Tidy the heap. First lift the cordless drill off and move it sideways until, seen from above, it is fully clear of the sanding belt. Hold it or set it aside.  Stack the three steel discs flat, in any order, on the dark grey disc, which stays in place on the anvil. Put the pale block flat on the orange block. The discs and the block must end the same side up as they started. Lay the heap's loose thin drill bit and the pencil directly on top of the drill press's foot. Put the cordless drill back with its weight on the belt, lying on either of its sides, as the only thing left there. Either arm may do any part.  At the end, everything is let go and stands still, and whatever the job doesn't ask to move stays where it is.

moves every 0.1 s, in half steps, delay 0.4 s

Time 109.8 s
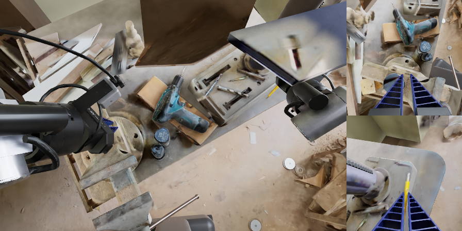C574 R591669333518570569578533446009e606603227 L464631282531590530569500428017e389582235

R498520504
R498512501
R499506498
R499502498500500500514
R499502498500500500509
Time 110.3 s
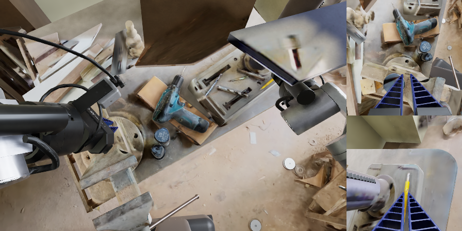C574 R590671338520568570570540441008e602608230 L464631282531590530569500428017e389582235

R500502500500500500506
hold
hold
hold
R495486489
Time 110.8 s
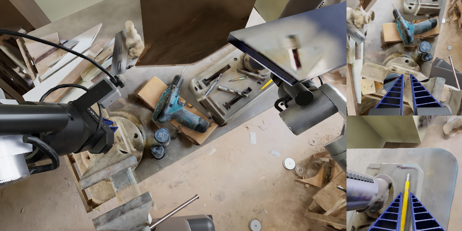C574 R590672338520568571570540441017e602609230 L464631282531590530569500428017e389582235

R492470479
R493460459
R495466445
R495478452
R495480462
R497480465
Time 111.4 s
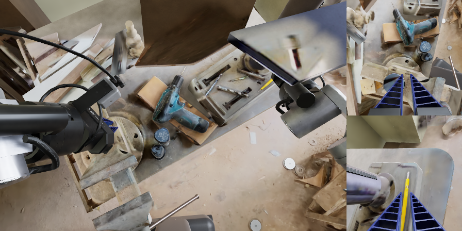C574 R589668335520568570570540441017e604607228 L464631282531590530569500428017e389582235

R498482470
R497486475
R499488481
R500492490
R499482488
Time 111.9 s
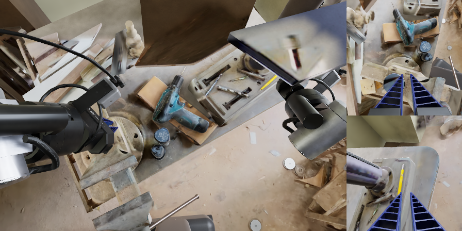C574 R588663324520568570570540441017e610601221 L464631282531590530569500428017e389582235

R500472483
R500478490
R500494497
hold
hold
